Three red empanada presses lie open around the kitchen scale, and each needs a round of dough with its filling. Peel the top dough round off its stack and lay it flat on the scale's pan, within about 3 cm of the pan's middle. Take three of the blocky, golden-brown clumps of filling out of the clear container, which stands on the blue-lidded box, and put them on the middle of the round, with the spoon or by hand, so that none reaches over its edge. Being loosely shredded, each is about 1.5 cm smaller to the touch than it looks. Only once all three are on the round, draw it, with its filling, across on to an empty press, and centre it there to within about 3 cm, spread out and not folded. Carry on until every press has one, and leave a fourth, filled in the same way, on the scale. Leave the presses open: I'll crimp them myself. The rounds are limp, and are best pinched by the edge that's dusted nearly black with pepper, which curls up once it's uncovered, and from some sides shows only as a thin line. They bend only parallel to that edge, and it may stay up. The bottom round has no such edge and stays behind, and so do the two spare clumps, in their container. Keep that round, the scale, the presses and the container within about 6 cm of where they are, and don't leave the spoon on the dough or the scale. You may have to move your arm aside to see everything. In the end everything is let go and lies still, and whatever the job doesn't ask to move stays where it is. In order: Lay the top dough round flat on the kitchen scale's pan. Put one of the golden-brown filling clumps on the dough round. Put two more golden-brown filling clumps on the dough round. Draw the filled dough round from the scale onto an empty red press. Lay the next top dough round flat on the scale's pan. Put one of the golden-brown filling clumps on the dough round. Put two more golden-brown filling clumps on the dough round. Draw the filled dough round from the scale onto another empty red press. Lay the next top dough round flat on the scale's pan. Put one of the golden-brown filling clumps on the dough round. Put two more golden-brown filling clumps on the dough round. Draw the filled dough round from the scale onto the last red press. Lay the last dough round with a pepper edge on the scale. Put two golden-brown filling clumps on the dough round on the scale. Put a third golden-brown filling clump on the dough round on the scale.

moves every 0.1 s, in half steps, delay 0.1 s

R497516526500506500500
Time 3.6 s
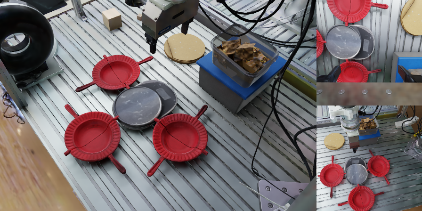C554 R508623394500600500426500433108

R492558593500524500500
R491616678500546500500
R504670736500564500500
R509622660500544500500
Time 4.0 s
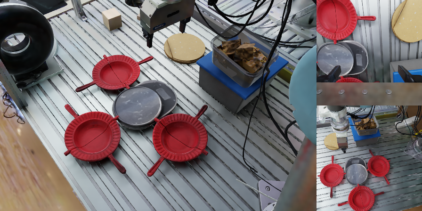C554 R507637414500600500414500448108

R520630649498542499500
R527634639500540500500
R531640640500542500500
R518566561500520500500
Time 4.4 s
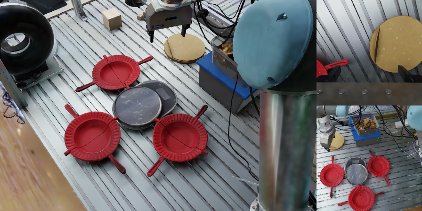C554 R510663444500600500403500475108

R503514518
hold
hold
hold
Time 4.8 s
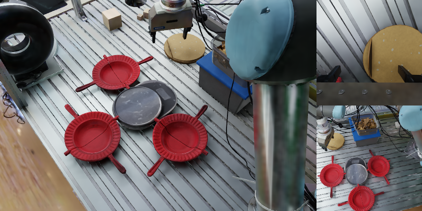C554 R512668448500600500402500481108

hold
R500502500500500500460
R500504500500500500460
R500506500500500500462
R500508500500500500480
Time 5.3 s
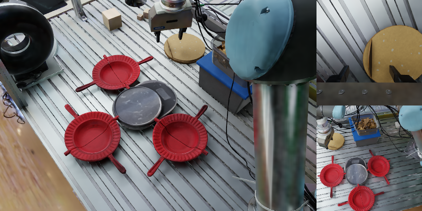C554 R512669449500600500402500481069

R500508500500500500492
R500508500
R501508498
R501506498
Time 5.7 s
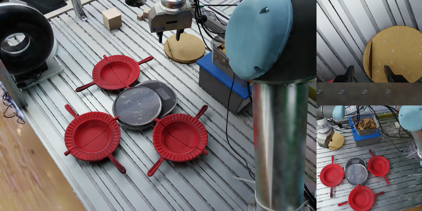C554 R512670449500600500402500481056

R501506498
R500504500
R500506500
R500506500
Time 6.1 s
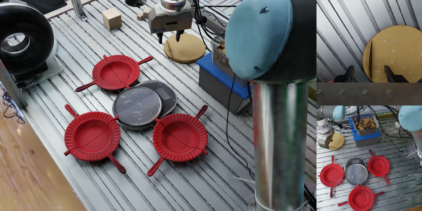C554 R512670449500600500402500481056

R500508500
R500506500
R500506500
R501506498
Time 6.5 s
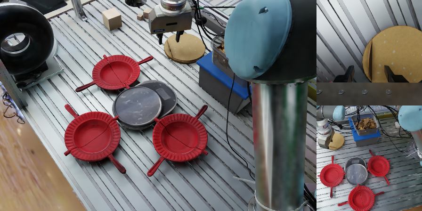C554 R512671449500600500402500481056

R501508498
R501508498
R500506500
R500506500
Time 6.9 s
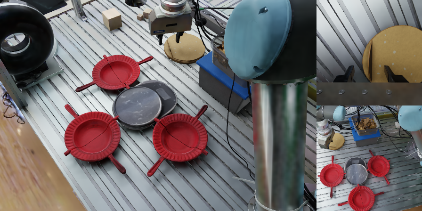C554 R512672449500600500402500481056

R500506500
R500506500
R501508498
R501508498
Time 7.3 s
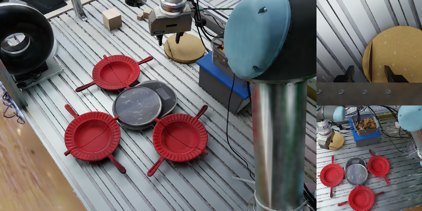C554 R512673449500600500402500481056

R501508498
hold
R500506500
R500506500
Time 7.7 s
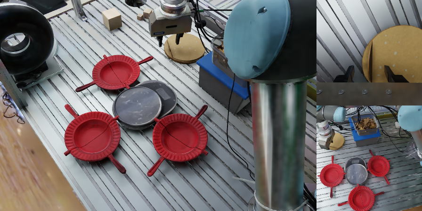C554 R512674449500600500402500481056

R500506500
R501506498
R501508498
R500506500
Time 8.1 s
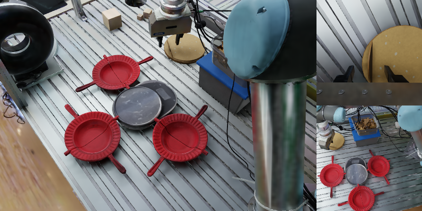C554 R512675449500600500402500481056

R500506500
R500506500
R500506500
R500506500
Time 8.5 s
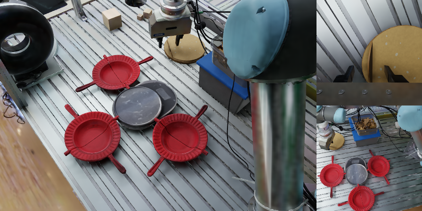C554 R512676449500600500402500481056

R501506498
R501506498
R501506498
R500506500
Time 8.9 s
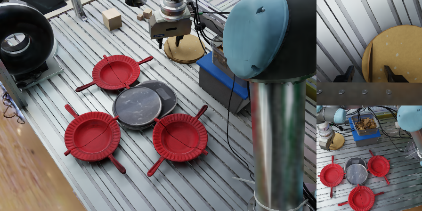C554 R512677449500600500402500481056

R500506500
R500508500
R500508500
R501506498
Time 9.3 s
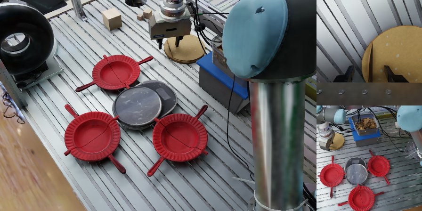C554 R512677449500600500402500481056

R500500500
hold
R500498500
hold
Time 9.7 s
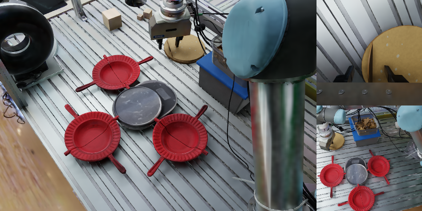C554 R512678449500600500402500481056

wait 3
R501496498
R501494498
R501494498500500500460
R500494500500500500460
R499494502500500500460
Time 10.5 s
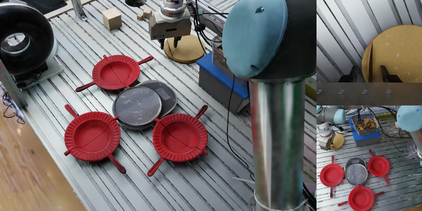C554 R512677448500600499402500481032

R499494502502500501477
R500498500500500500493
hold
hold
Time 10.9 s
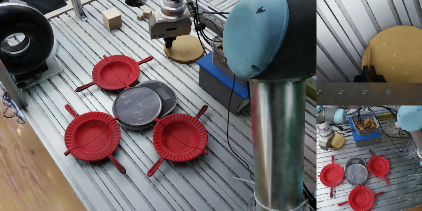C554 R512676449500600500402500481002

hold
R518474503
R536446506
R553416511
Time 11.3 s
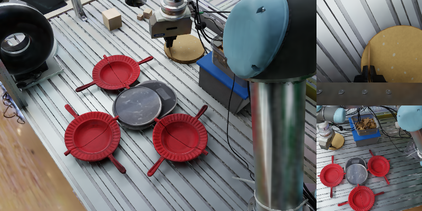C554 R513674449500600499402500481002

R554406513
R558400514
R559400513
R553396511
